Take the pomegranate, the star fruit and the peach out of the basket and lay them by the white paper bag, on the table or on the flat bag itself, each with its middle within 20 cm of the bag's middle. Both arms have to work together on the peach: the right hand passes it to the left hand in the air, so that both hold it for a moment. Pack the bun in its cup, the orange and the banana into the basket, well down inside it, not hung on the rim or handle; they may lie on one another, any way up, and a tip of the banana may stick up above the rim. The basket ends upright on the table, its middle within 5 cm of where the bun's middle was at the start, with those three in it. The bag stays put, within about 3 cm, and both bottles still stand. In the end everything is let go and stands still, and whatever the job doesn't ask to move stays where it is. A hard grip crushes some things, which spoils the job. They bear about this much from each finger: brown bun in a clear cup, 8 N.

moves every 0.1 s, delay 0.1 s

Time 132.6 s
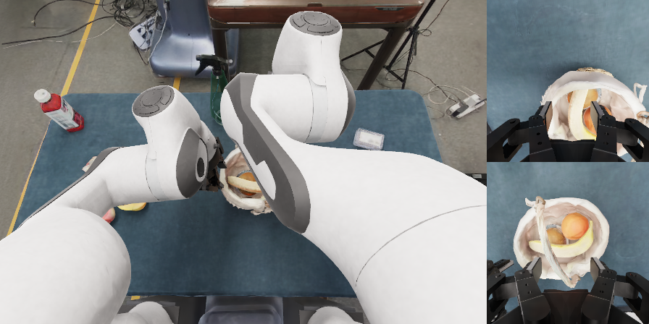C566 R512650324491599494599508488060e539548216 L479666312519598500512498599047e446550209

R499504493504483495500 L483483483502499501500
R499503493504484495500 L485484483
R501503493504487495500 L488487486
R501503493504488495500 L490488488502500500500
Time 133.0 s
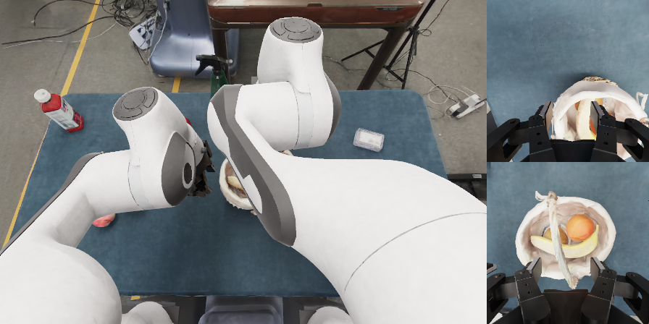C566 R509651323493600495600507501060e538548216 L474662308517599500511498599047e447552201

R503502494503489495500 L492490489
R504502494503489495500 L494491490
R504502494503490495500 L494491491
R504502494503490495500 L495492492502501499500
